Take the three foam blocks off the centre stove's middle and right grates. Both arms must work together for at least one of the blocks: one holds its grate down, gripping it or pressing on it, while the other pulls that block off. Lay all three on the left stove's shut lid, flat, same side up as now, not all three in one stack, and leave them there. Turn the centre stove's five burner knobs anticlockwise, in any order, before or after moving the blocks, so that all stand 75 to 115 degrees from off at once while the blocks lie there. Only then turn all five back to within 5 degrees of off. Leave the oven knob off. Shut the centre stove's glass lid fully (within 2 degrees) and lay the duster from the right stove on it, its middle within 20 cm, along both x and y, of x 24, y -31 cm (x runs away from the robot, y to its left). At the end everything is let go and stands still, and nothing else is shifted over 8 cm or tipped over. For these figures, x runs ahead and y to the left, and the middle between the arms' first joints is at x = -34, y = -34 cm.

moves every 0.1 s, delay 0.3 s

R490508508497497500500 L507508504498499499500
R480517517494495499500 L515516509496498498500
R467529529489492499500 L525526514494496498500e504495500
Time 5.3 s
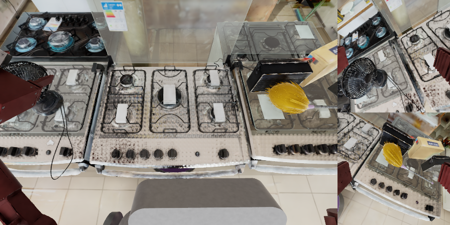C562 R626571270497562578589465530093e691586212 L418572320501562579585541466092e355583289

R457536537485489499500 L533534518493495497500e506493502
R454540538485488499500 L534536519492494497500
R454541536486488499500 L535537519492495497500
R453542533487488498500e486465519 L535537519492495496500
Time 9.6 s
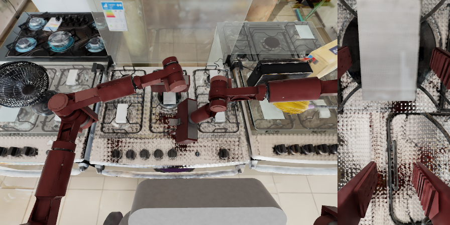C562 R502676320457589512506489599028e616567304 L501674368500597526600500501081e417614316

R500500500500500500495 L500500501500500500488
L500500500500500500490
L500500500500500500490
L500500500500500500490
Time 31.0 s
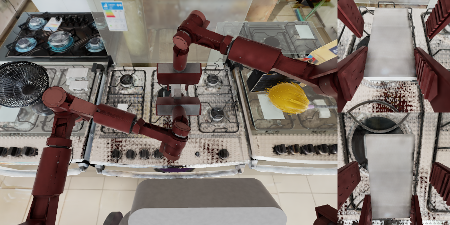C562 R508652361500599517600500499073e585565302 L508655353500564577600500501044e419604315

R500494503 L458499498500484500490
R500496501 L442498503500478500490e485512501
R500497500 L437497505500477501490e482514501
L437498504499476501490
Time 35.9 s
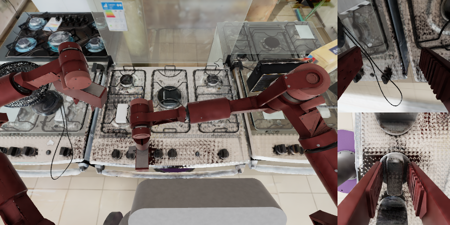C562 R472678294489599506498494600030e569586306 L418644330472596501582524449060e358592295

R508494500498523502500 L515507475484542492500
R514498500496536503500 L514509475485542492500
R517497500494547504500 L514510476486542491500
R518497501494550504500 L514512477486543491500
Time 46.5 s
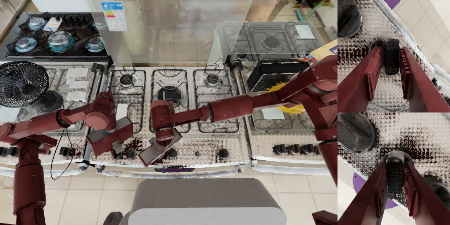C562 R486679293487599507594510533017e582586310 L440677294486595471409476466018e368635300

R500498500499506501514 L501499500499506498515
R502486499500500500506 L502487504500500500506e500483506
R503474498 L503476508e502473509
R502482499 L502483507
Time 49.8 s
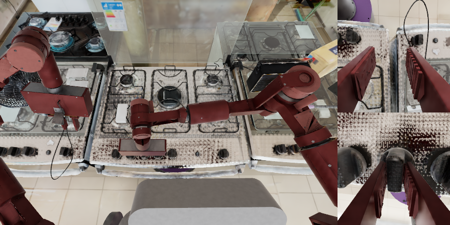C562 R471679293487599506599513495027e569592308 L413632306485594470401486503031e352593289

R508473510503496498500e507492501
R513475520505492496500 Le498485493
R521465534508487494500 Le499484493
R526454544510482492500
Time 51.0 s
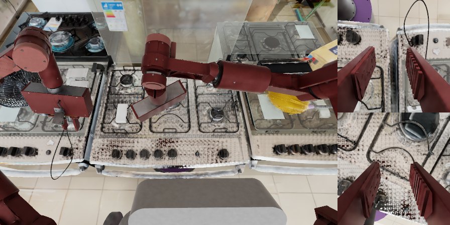C562 R495634331502594533585481550030e584568303 L413632306485594470401486503031e351585286

R526459554511484490508
R525462556511485490508
R524465558511485490509 Le500491496
R523466559510485490507 Le500490496
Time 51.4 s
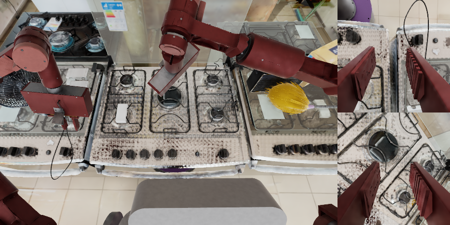C562 R508614355504586551561458567037e593560300 L413632307485594470401486503031e351583285

R522469561510486490511
R522472562510487490509
R521475564510487489513
R520478566511488489510
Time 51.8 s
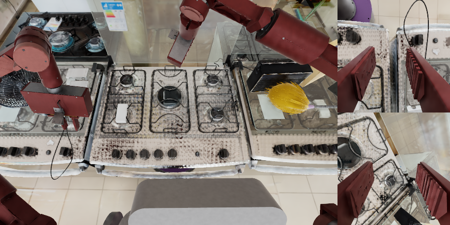C562 R516602378503578562540442571050e596558299 L413632307486594470401486503031e351581284

R519480567511488489514
R519482568510488489512
R514486553508492491510
R510491539506494494506e488506503 Le500493497
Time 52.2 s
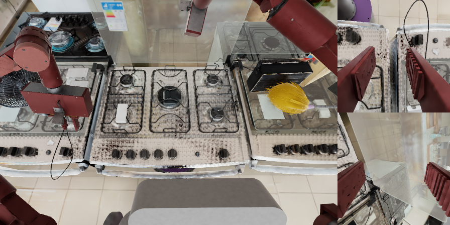C562 R525590406502566575515426565070e597559300 L413632306485594470401486503031e351581284

R505496519502497497500 Le501493497
R502500505
hold
hold
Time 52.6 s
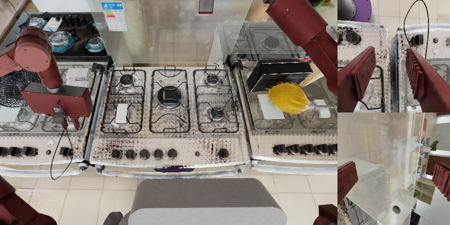C562 R530585424501559581501419559079e594562301 L413632307485594470401486503031e351580283

hold
hold
hold
R500510512
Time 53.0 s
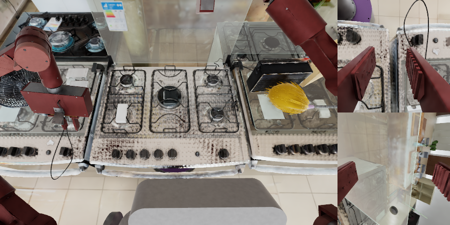C562 R530586424501559581501419559079e593562301 L413632306485594470401486503031e351580283

R500519524
R500522526500500500492
R499519523500500500492
R499508506500500500480
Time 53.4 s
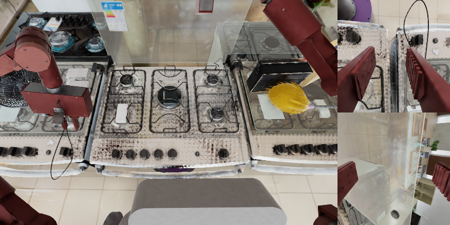C562 R530590428501560580502420560079e591565302 L413632306485594470401486503031e351579283

R498498490500499500482
R499492476499499500480
R500489468498500500486
R501490458498500500483
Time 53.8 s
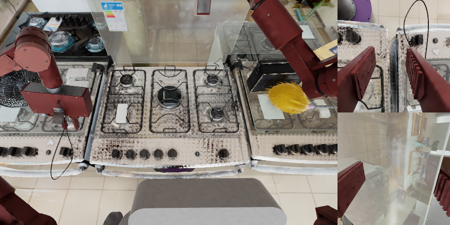C562 R530593432500559581501419559058e589567303 L413632306485594470401486503031e351579283

R501492451498500500487
R500495449498499499488
R501499450498500499491
R501503450498500500492
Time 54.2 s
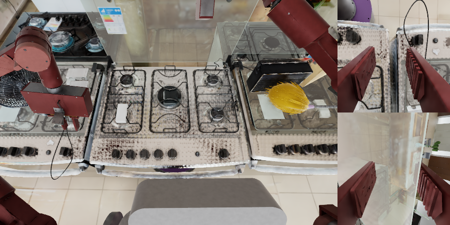C562 R530589413500561579501421561034e601560300 L413632306485594470401486503031e351579283

R501507450498500500494
R500510451498499500493
R501512452498499499495
R501516453498500499495
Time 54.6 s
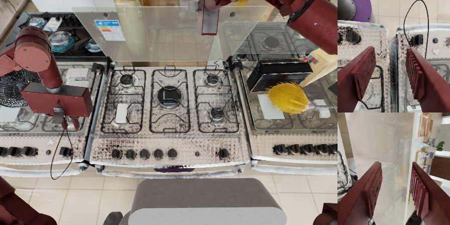C562 R529591391500564577501423564024e610554295 L413632306485594470401486503031e351579283

R501518453498500500500
R501521454498500500495
R501523456498500500495
R500526458498500500494
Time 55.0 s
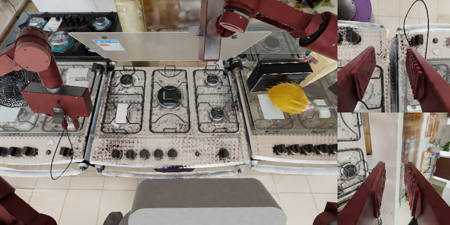C562 R529599373500567574500426567018e616551292 L413632306485594470401486503031e351579283

R501528459498500499500
R500531461498499499500
R500532463498499500500
R500535465498500500504
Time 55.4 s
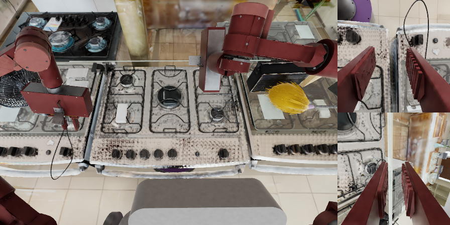C562 R529612352500570572500428570012e618549290 L413632306485594470401486503031e351579283

R500537467498500499505
R500539469498500499505
R500540471e487500502
R500542474498499500505e485501503
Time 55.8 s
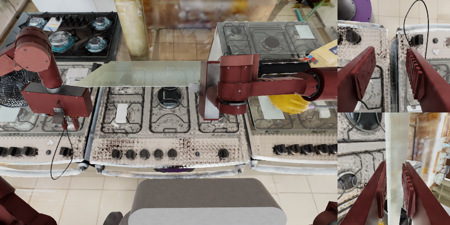C562 R529625339500572570501430572016e617549290 L413632306485594470401486503031e351579283

R500543477
R500545479498499499505
R500545481498499499500
R499544485498500500506
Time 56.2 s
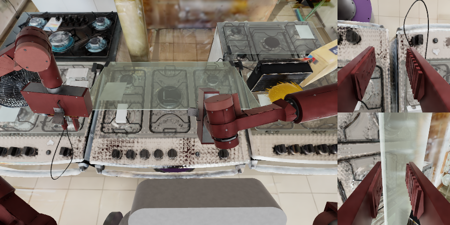C562 R529643327500574568501432574023e610551293 L413632306485594470401486503031e351579283

R500542489498500500505
R500536493498499499506e480509506
R499531495499499499505e481507504
R499524498500500500505
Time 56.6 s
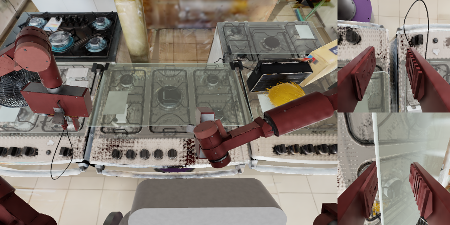C562 R529662320500576565501435576032e602556298 L413632306485594470401486503031e351579283

R500519500
R500512501
R500508501499500500500
R500499496
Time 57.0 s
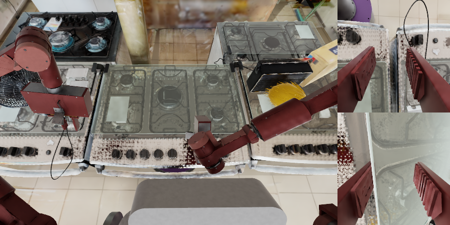C562 R530673319500577564501436577040e596560300 L413632306485594470401486503031e351579283

R499491492
R499481484
R500474479
R500483487
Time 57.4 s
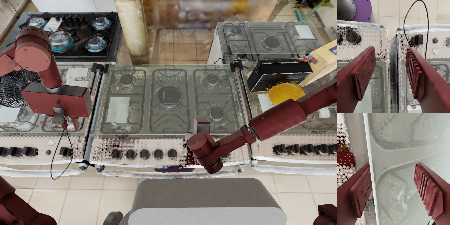C562 R529672318500577564501436577040e596560300 L413632306485594470401486503031e351579283

R500495497e498493495
Re498496497
hold
hold
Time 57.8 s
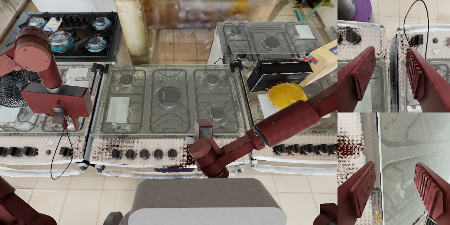C562 R529666313500577564500436577040e596556297 L413632306485594470401486503031e351579283

hold
R511492505497499500500
R523485510494498500500
R540474518489499501507
R551466522486498501507
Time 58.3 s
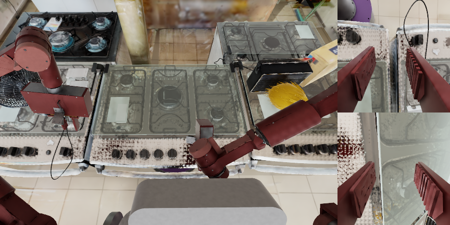C562 R530665313499578562500438578040e604555296 L413632306485594470401486503031e351579283

R555463525485499502505e599504464
R555463524485499502500e583510462
R556465523486499502500
R557468522486499503500
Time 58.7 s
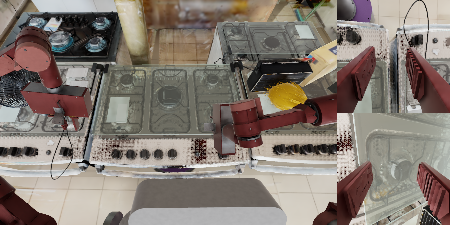C562 R553650323497590544495456590048e639557287 L413632306485594470401486503031e351579283

R559472520488500503505
R560475517489501502505
R562479515491501502500
R563483514493502503500
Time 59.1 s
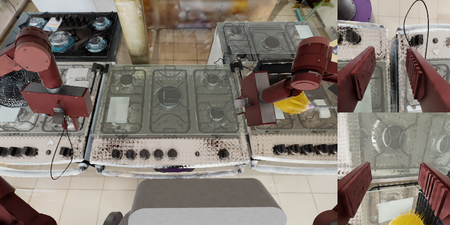C562 R574638331494596529494471596052e661563275 L413632306485594470401486503031e351579283

R565488511495502503500
R567490510496503503500
R568494508497504503500
R569496507498504503500
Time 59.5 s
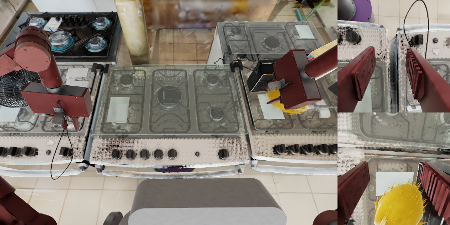C562 R601631336491598518494482598053e674570265 L413632306485594470401486503031e351579283

R569500506499503503500
R568504505499503502500
R567511503499503502500
R566515502
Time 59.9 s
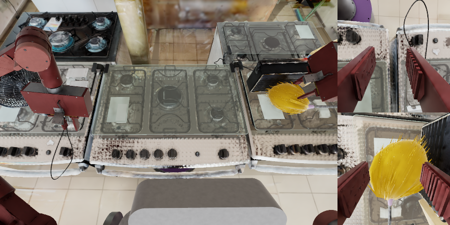C562 R629629339488598515499485599053e683578254 L413632306485594470401486503031e351579283

R565522500
R563527499
R550524498
R536519498
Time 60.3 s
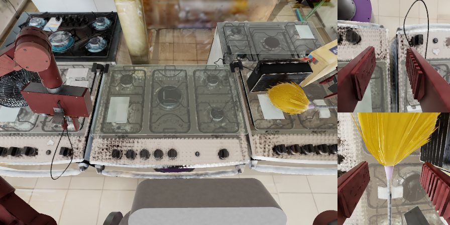C562 R657635340486598515501485599053e688585246 L413632306485594470401486503031e351579283

R518509499
R505502500
hold
hold
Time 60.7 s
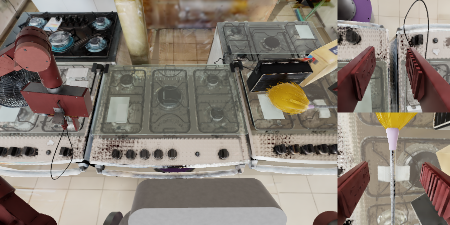C562 R673643339486598514502486599053e691589242 L413632306485594470401486503031e351579283

R499512501
R499524502
R498539502499500500492
R497549503499500501492
R497544503499500501486
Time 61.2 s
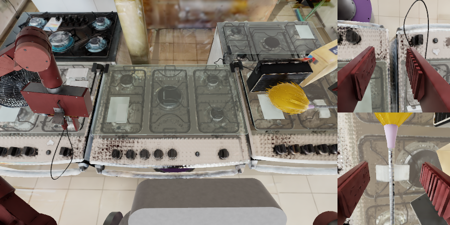C562 R673647340486598515502486599053e691590242 L413632306485594470401486503031e351579283

R497534502499500500488
R497523502499500500490
R498516502500500500493
R499508501500500500467
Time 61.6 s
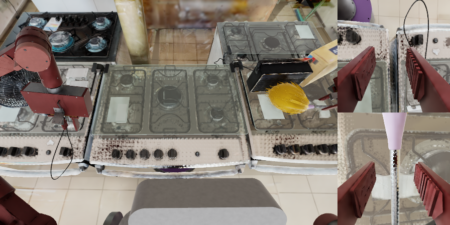C562 R672664342486598514502487599037e692593242 L413632306485594470401486503031e351579283

R500502500500500500469
R500500500500500500488
R500500500500500500488
R500500500500500500488
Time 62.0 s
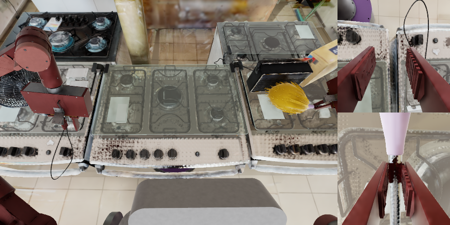C562 R671669342486598513502487599013e692594242 L413632306485594470401486503031e351579283

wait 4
R500496498
R500492495
R499487491
R499484487
R490480484
R481477482
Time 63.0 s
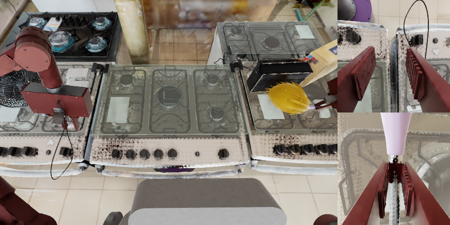C562 R671666340486598513502487599013e692594240 L413632306485594470401486503031e351579283

R463481487
R451486493
R441491497
R435494499
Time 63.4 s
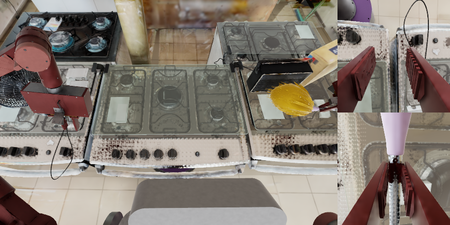C562 R663659333486598513503488599013e692593238 L413632306485594470401486503031e351579283

R433496501
R434496503
R434498504
R433500505
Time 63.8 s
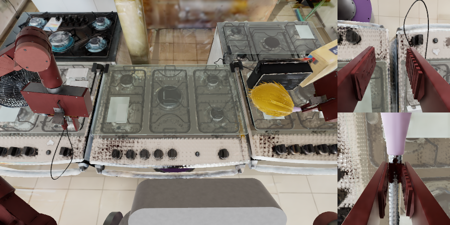C562 R637655333486598513503487599013e689589245 L413632306485594470401486503031e351579283

R433502507
R433502508
R433503508
R433503509
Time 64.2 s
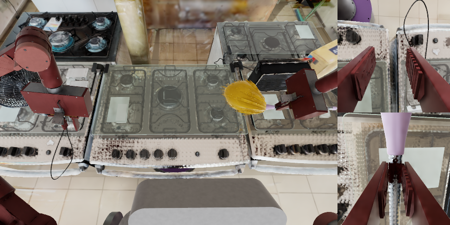C562 R606655336487598513503487599013e679580263 L413632306485594470401486503031e351579283

R433503509
R433503508
R433503508
R433503508
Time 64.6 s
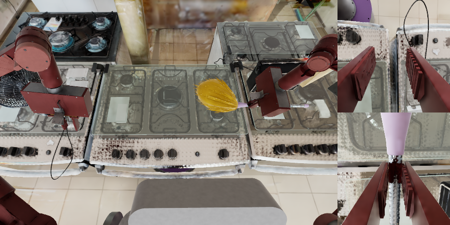C562 R581656339487598513502487599013e666575279 L413632306485594470401486503031e351579283

R433503508
R433503508
R434504508500500500490
R435505508
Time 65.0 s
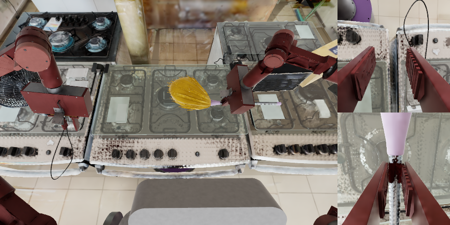C562 R553656343487598513502487599013e645573295 L413632306485594470401486503031e351579283

R444508506
R453511505
R465516504
R474521503
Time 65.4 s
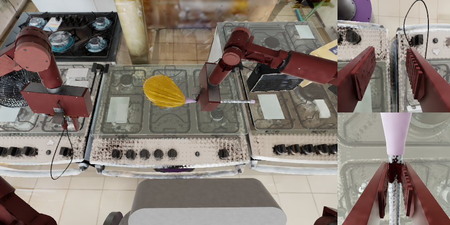C562 R527659346487598513502487599013e623574305 L413632306485594470401486503031e351579283

R483518502
R488513502
R494511501
R499510500
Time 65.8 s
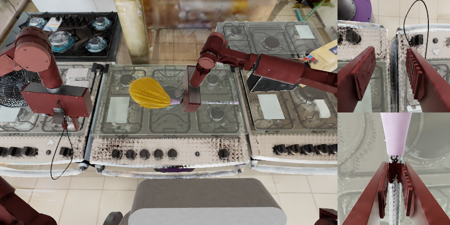C562 R515665348486598513502487599013e611578309 L413632306485594470401486503031e351579283

R501505500500500500530
R500501500500500500530
R501491498500500500517
R502481497
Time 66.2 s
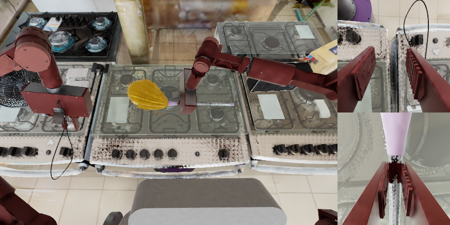C562 R514668349486598513502487599025e609579310 L413632306485594470401486503031e351579283

R507468493
R511459490
R517455483
R521455478
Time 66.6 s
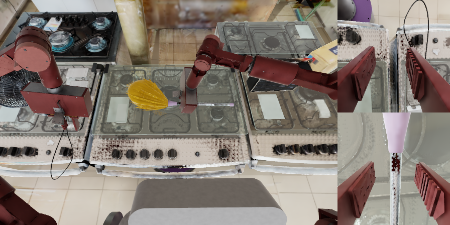C562 R516660347486598513502487599042e612575307 L413632306485594470401486503031e351579283

R526454473
R529455470
R524464476
R518474482
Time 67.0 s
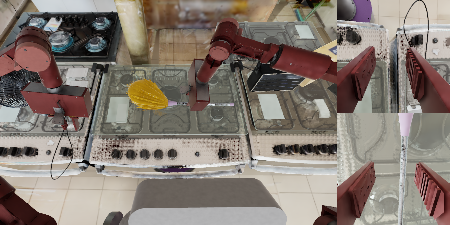C562 R524643338486598513502487599042e620566302 L413632306485594470401486503031e351579283

R509487491
R502496498
hold
hold
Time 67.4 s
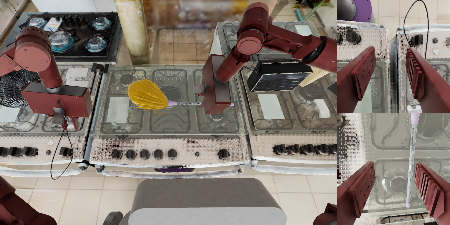C562 R532632330487598513502487599042e628560296 L413632306485594470401486503031e351579283

hold
hold
hold
hold
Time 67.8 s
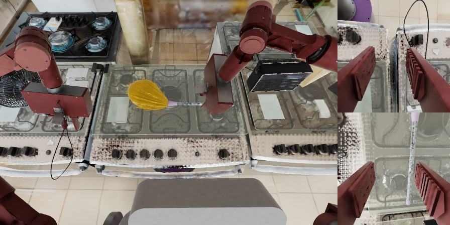C562 R532632330487598513502487599042e629560295 L413632306485594470401486503031e351579283

hold
hold
hold
hold
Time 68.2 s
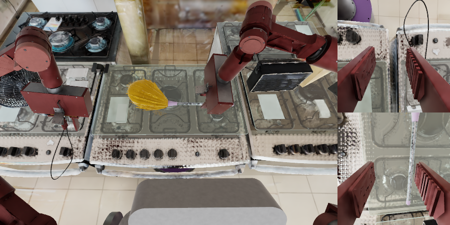C562 R532632330486598513502487599042e629560295 L413632306485594470401486503031e351579283

hold
hold
hold
hold
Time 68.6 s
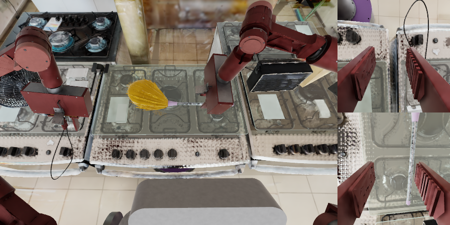C562 R532632330486598513502487599042e629560295 L413632306485594470401486503031e351579283

done
